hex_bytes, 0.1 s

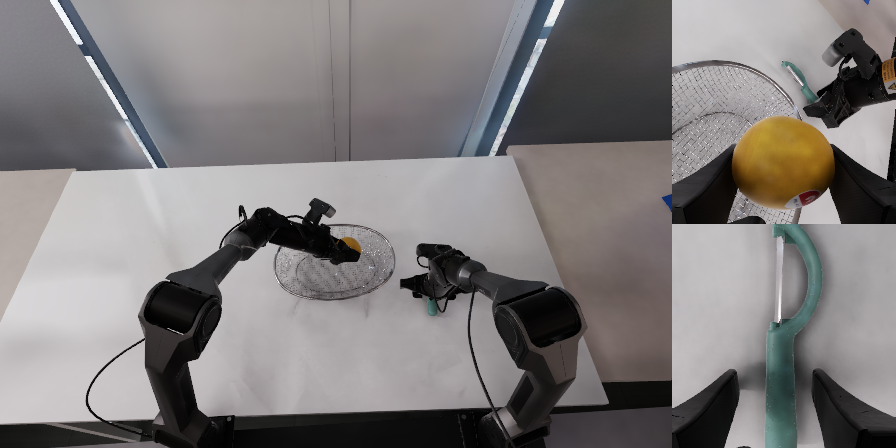R 216 906 405, 4 98 18, 100 -2 -8, 53. L 7 775 454, 77 63 9, 50 -51 -71, 60. Camera 923, -2 83 56, 100 2 0

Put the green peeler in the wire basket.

8008008008008008007B4800800800800800800D06
